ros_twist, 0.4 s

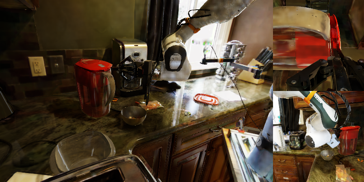R 677 -17 247, 97 25 0, 0 0 100, 0. Camera 343 594 413, 31 -87 -37, -94 -35 4

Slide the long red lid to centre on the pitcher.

twist: {linear: {x: -0.101, y: -0.026, z: 0.059}, angular: {x: 0.00, y: 0.00, z: 0.00}}
gripper: {position: 0.040}
